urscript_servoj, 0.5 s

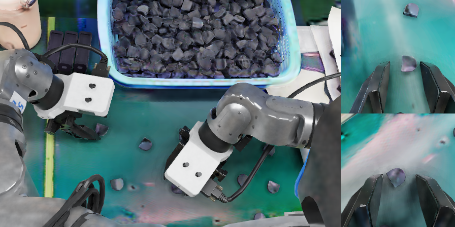R joints -62 -22 71 -1 -1 18 68, 149 48 12, -39 33 -86, 63 77 1, 35. L joints -49 60 -54 41 -24 -32 -76, 241 166 11, -17 -65 -74, -96 27 -1, 34. Camera -4 201 718, 34 -19 -92, -6 -98 18
servoj([-1.0826, -0.3841, 1.2464, -0.0191, -0.0136, 0.3202, 1.1879]) # right
rq_move(145) # right
servoj([-0.8467, 1.0414, -0.9453, 0.7242, -0.4169, -0.5574, -1.3294]) # left
rq_move(149) # left

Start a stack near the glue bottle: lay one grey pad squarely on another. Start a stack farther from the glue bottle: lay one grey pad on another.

servoj([-1.0856, -0.3857, 1.2464, -0.0480, -0.0136, 0.3653, 1.1920]) # right
rq_move(219) # right
servoj([-0.8306, 1.0697, -0.9500, 0.6624, -0.4264, -0.5066, -1.3177]) # left
rq_move(220) # left
